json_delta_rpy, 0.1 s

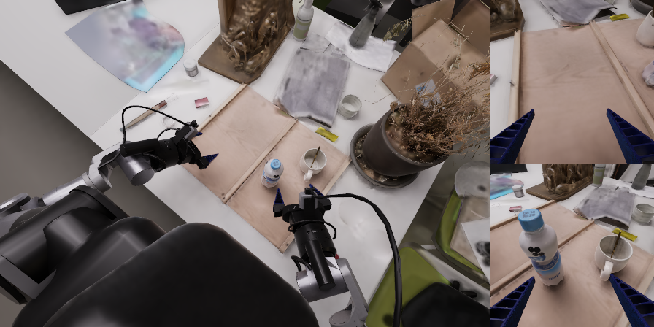R 377 -37 158, 64 62 -46, 70 -72 0, 102. L 340 304 101, 78 -24 -58, -27 -96 3, 103. Camera 154 -7 879, 25 19 -95, 61 -80 0

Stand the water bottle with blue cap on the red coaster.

{"right": {"position": {"x": -13.4, "y": 8.0, "z": -1.3}, "rotation": {"roll": 1.4, "pitch": -1.2, "yaw": 1.8}, "grip": 1.00}}
